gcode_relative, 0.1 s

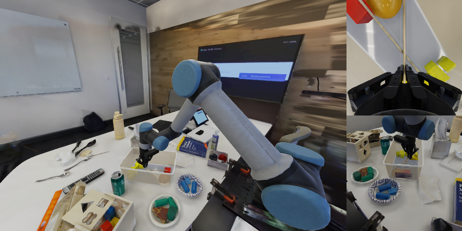R 654 137 44, 10 0 -100, 5 100 0, 5. Camera 75 534 645, 62 -71 -34, -74 -67 3

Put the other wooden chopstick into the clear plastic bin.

G91 G1 X0.1 Y0.1 Z1.6 A0.0 B0.0 C0.0 S43.9
